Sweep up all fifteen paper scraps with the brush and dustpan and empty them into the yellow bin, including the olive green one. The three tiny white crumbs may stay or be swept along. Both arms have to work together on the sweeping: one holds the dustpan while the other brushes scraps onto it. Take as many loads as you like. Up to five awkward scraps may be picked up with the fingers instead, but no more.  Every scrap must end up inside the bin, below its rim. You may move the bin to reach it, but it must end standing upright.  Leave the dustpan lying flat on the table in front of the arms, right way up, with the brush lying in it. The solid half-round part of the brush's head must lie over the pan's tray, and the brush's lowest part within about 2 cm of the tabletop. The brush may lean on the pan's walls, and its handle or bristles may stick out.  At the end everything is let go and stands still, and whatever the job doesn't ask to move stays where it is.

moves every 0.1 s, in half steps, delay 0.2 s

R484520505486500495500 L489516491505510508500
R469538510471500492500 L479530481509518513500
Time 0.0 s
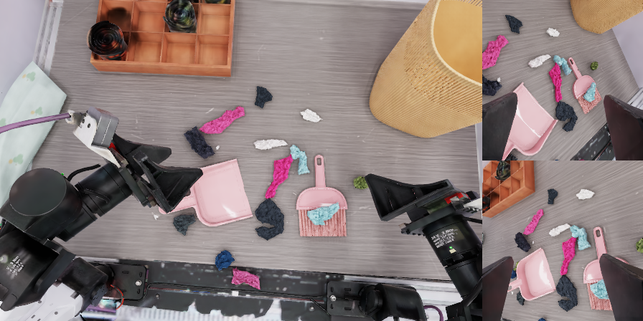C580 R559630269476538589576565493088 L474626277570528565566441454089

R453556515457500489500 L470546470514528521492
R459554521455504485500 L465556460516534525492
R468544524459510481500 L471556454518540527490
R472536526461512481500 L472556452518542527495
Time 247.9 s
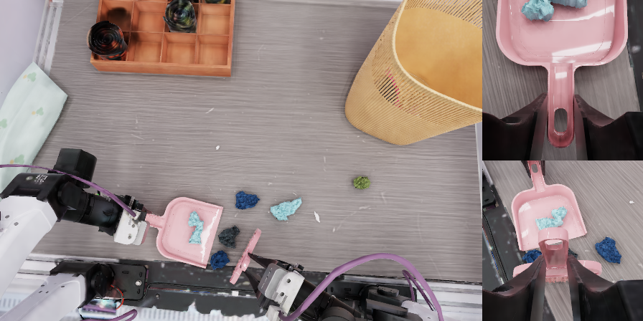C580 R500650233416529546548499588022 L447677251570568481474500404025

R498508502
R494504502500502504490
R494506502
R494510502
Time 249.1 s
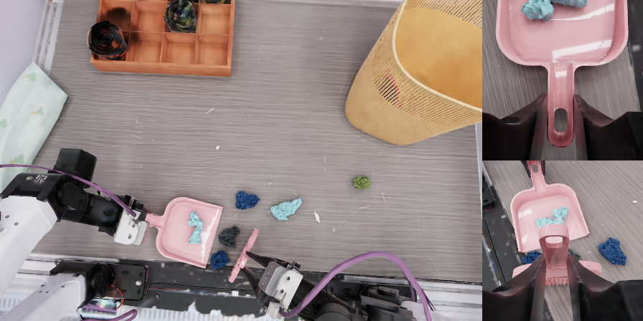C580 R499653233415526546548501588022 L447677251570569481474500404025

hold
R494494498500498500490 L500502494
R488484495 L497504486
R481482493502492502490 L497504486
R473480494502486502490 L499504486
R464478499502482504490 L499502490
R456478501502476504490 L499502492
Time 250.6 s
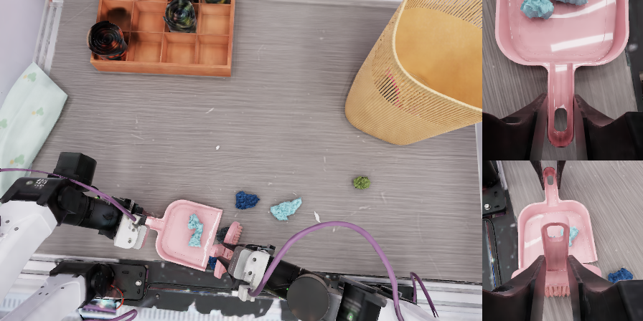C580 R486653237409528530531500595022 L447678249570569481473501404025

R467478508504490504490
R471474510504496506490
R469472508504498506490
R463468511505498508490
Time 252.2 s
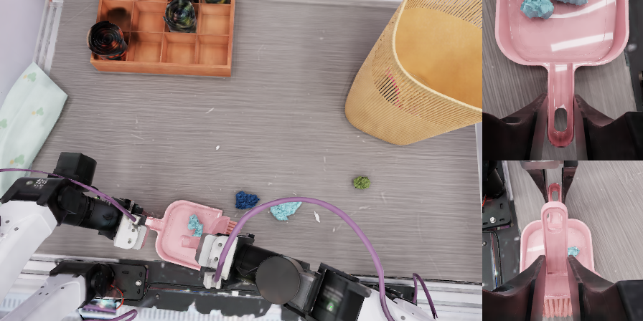C580 R478644241409532525527500596022 L447678249570569481473501404025

R574456527502502506490 L500498500
R560474520
R561496510500498498490
R565512505497496492490
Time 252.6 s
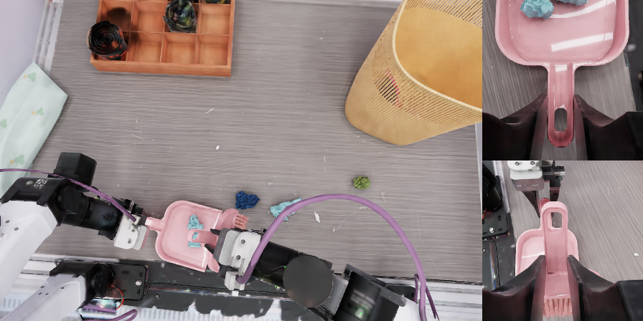C580 R487634246408526531531499595022 L447678249570569481473500404025

R579514512497496492490
R563504510
R558502504498494498490
R560508500498492496490
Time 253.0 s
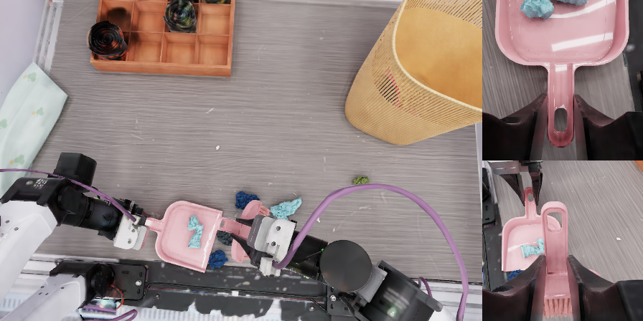C580 R498634251410528534535498594022 L447678249570569480473500404025

R573510507496494494490
R583506512498496496490
R581504506498492496490
R564506499496488496490
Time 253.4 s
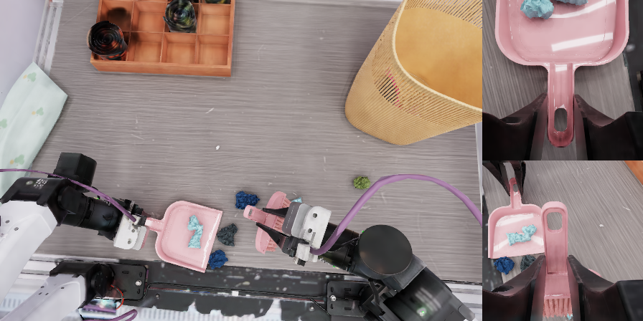C580 R509634255411529536537498593022 L447678249570569480473500404025

R562504496496486496490
R556498494498484498490
R552486494500484500490
R529476492504484502490
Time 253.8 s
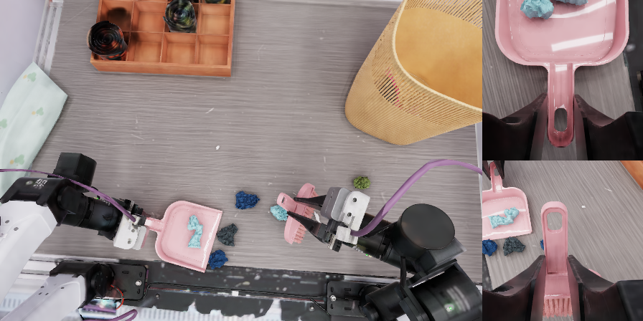C580 R522638258413533538540500592022 L447678249570569480473500404025

R517472489504484504490
R513478489502484504490
R520478495502488504490
R520476499502490504490
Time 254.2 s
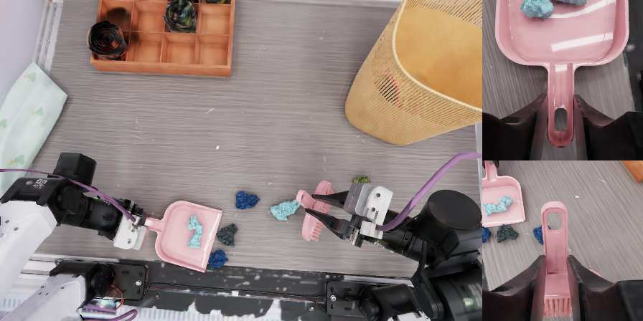C580 R529637259413533536538499592022 L447678249570569480473500404025

R512476493502490504490
R509476491502490504490
R508478493502490504490
R508478495502490504490
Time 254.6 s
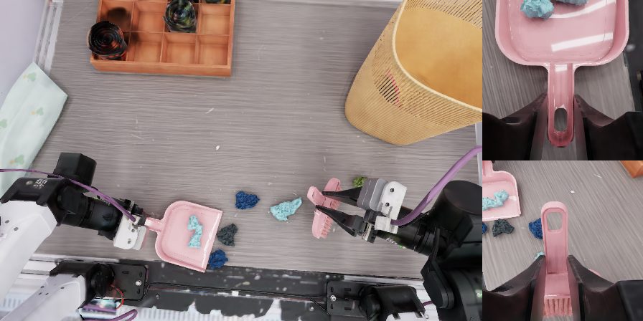C580 R533637261413534537539499592022 L447678249570569480473500404025

R508478495502490504490
R503478492502492504490
R497476490502492506490
R491476489502492506490
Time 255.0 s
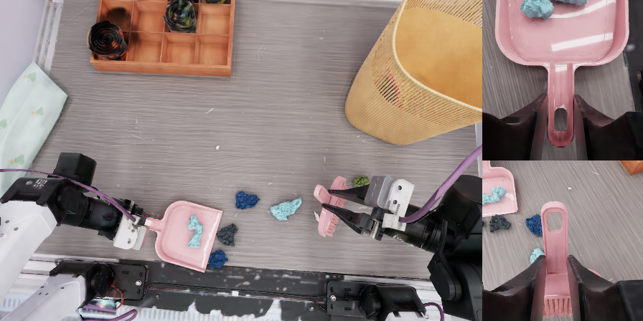C580 R536637262414535537539498592022 L447678249570569481473500404025

R491476491500492506490
R491478491500492506490
R491476493500492506490
R491478493502494506490
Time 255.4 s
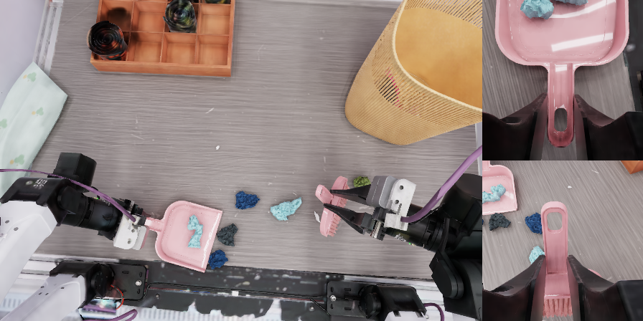C580 R536637261413534536538498593022 L447678249570569481473500404025

R494486494
R498496496
hold
hold
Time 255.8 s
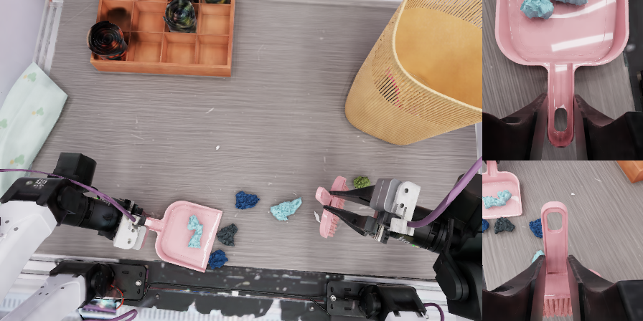C580 R535634260411532534535498594022 L447678249570569481473500404025

hold
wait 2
R500506524500506506490 L492482501500496504490
R497510548505510512490 L482466499500492506490
R495512567507514518490 L485442511500490500490
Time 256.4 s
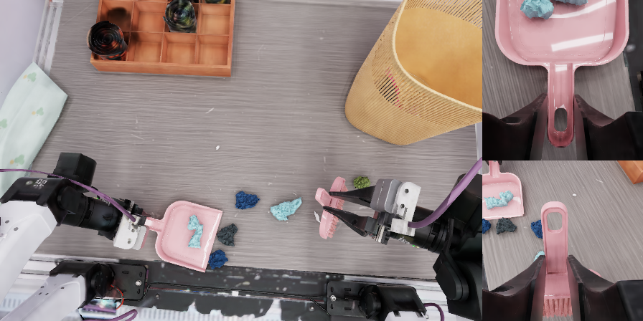C580 R535634260411531534535498594022 L447677249570569481473500404025

R495522575507516520490 L489428519496488494490
R496514556507512516490 L495448510491494493490
R496504556511512515490 L510470527490494495490
R496502556513512515490 L519492543488492497490
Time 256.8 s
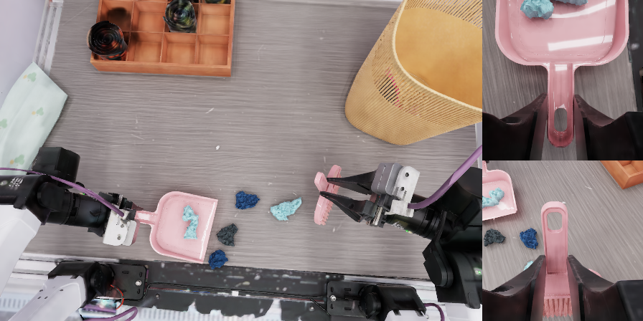C580 R534637269411524539541501591022 L445667254572569489480505402025

R498504550511512513490 L522500551490492501490
R498510554509514513490 L525502570496488502490
R498508556511516513490 L526504584500484504490
R498506550511516511490 L524504578500486502490
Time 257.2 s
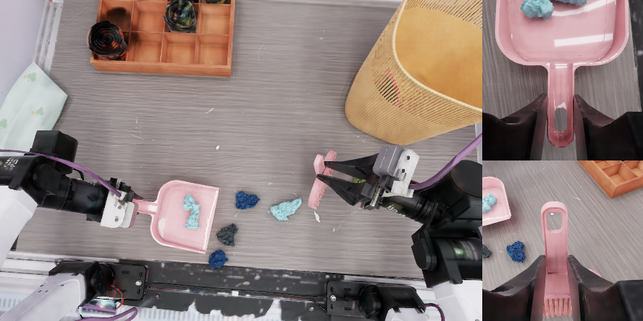C580 R534637276411517543544501590022 L447665259573567487482500402025

R498520552511516511490 L518506561500488502490
R498530552511516513490 L511506535500492500490
R499554540511514509490 L507506518
R500570526509512507490 L507506514
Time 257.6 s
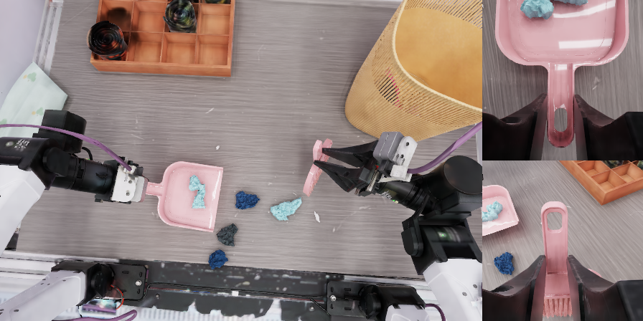C580 R533640283412511547547501588022 L449665268572568490487499401025

R499556512512510503490 L507506512
R499542508514510501490 L507506512
R501526508516508501490 L507504510
R500520506514508499490 L505504508
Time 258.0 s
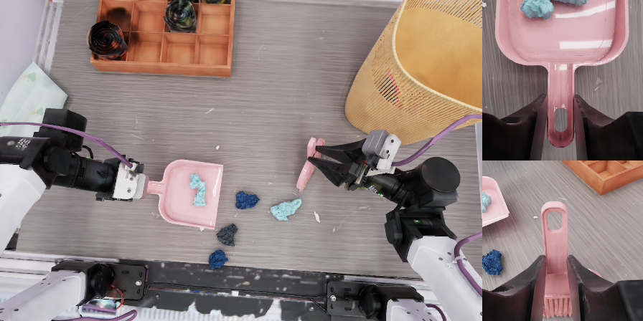C580 R533652285413509548549504587022 L449666269573568491488499401025

R506512502510508499490 L502502504
R514506495506508500490
R527504484504508500490
R538502475502508500490
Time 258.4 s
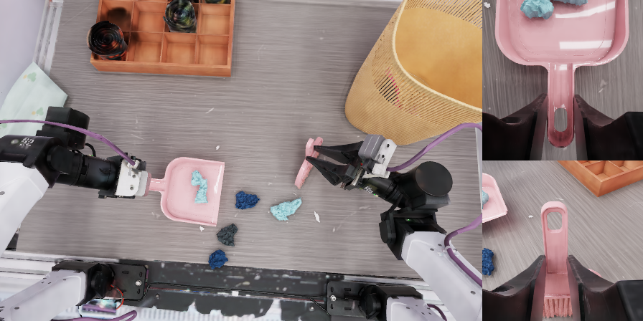C580 R533653285413507549549500587022 L450666270573568492489500401025

R548504466502506500490
R547506460
R543516459
R541524457
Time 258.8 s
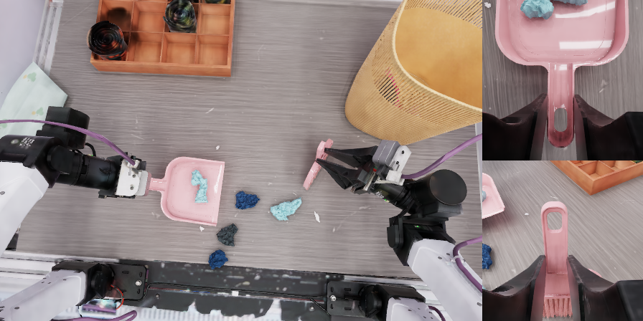C580 R540651283415505552552499585022 L450666270573568492489500401025

R531526460
R523526464
R510524471
R502522478
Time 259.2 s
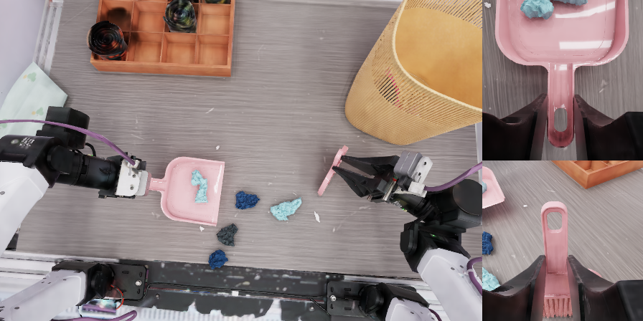C580 R547652280415505552552499585022 L450666270573568492489500401025

R497506482
R497492486
R497462490
R500438494
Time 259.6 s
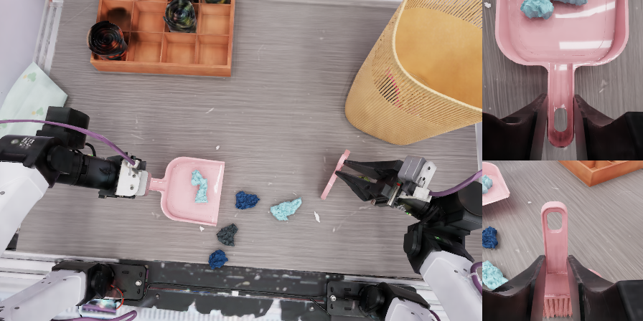C580 R547652277414505550550499586022 L450666270573568492489500401025

R502448502
R498460496494502496490
R493482486488500495490
R491482481485496491490
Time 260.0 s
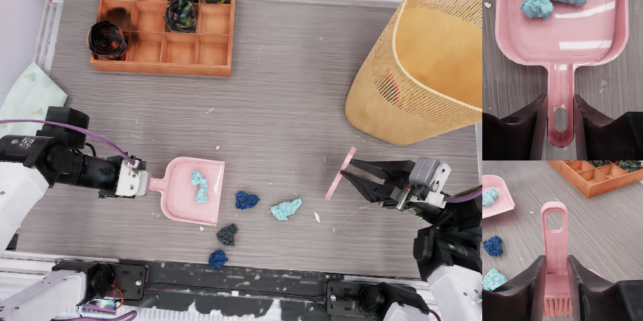C580 R547642277414505550550495587022 L450666270573568492489500401025

R488474477489494489490
R482484467489492487490
R475502456485488485490
R468518442483484481490
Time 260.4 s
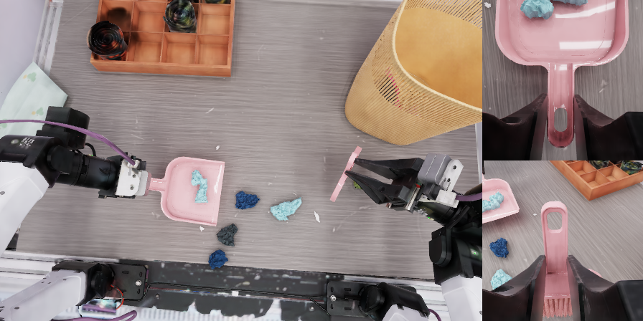C580 R546635275413509548548495588022 L450666270573568491489500401025

R467522438482484479490
R476528448485488481490
R480530451487490483490
R485528457489492483490
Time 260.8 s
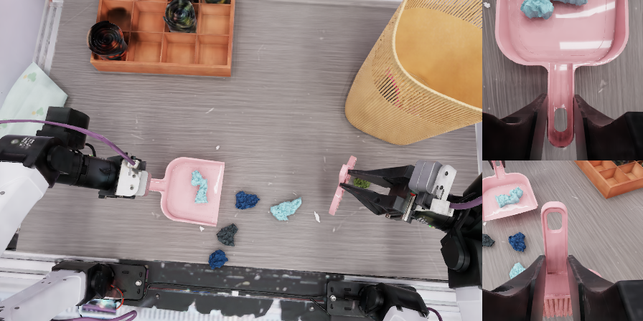C580 R542634268410517539539497592022 L450666269573568491489500401025

R485520463493492482490
R486514467495492484490
R490512473497494484490
R490512477497494486490
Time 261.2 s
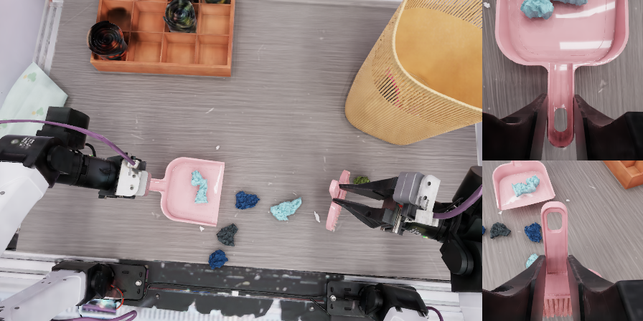C580 R539636263409523534535500594022 L450666269573568491489499401025

R492512478497496486490
R492512478497494486490
R495510482497496488490
R497508488499498490490
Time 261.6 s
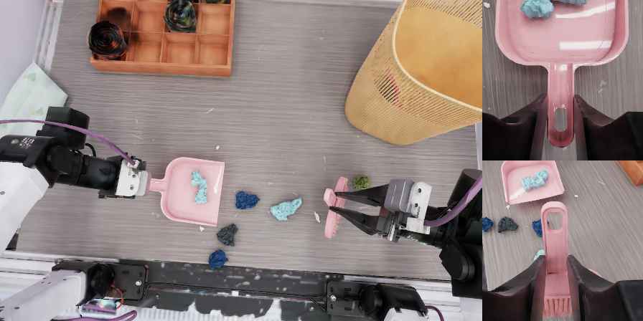C580 R538636259409527531532500595022 L450666269573568491489499401025

R499510492499500492490
R500508496499500492490
R500508496500500494490
R500510496500500494490
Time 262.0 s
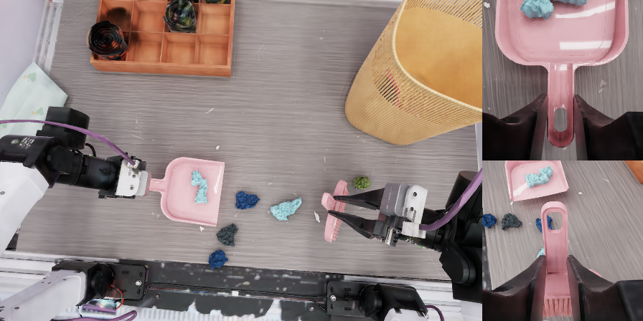C580 R537636258409529530531500595022 L450666269573568491489499401025

R500508498
R500506498
R500504500
hold
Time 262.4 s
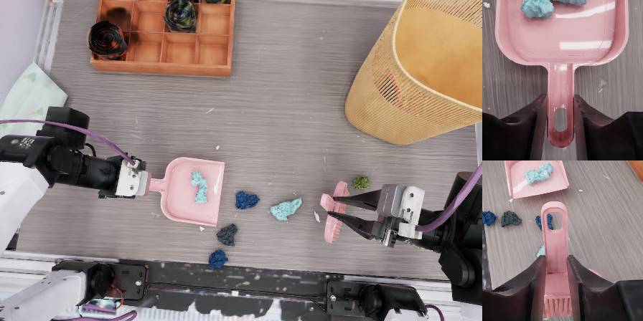C580 R537637258410531530531499595022 L450666269573568491489499401025

hold
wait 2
R505512508489510493490
R507524516481520485490
R512532523472530478490
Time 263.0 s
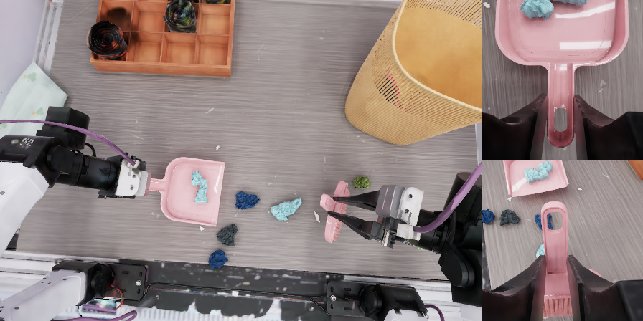C580 R537637258410532530531499595022 L450666269573568491489500401025

R516536529468536474490
R521536535466542474490
R523534540466546472490
R523530544470548472490
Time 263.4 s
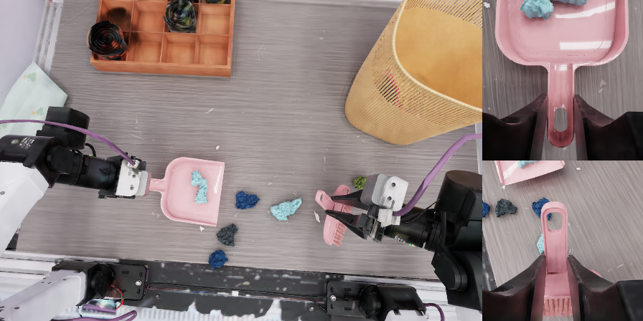C580 R538643259418547533541507591022 L450666269573568491489500401025

R526526548470548470490
R526524548472550470490
R528522548474550472490
R527522544474550472490
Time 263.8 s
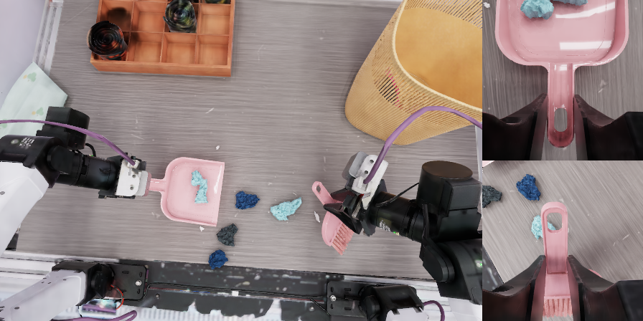C580 R539649263432565535557516581022 L450666269573568491489500401025

R527524542474550472490
R527524542474548470490
R527524538472548470490
R529524536472550470490
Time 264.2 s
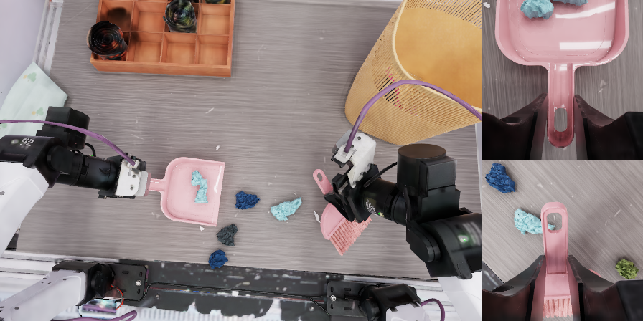C580 R541654267449578536573517567022 L450666269573568491489500401025

R529526534472550470490
R526526532472550470490
R526526530472548470490
R526528528472548468490
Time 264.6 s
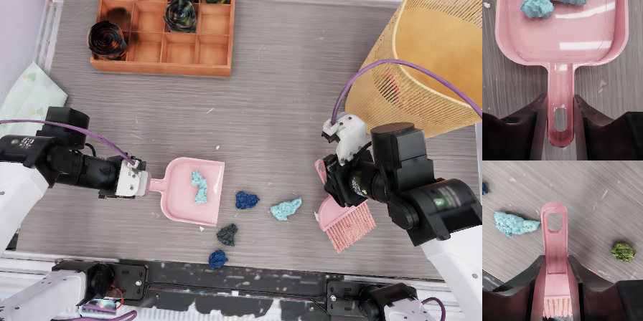C580 R544659272468590530585514550022 L450666269573568491489500401025

R528530526472548468490
R526546522474546470490
R527560518474544470490
R523576510482534477490
